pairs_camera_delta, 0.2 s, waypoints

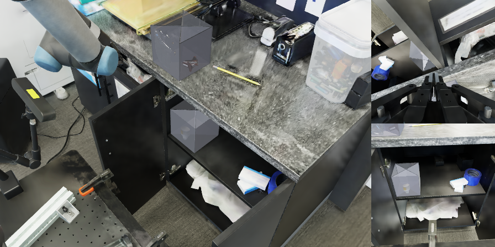R -208 -201 1173, 50 39 77, -28 -77 57, 1. Camera 1179, 0 -68 -74

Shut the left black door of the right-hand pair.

position x=-3 y=+12 z=+15 rotation rx=-0.9 ry=+0.8 rz=+2.0 grip=-1
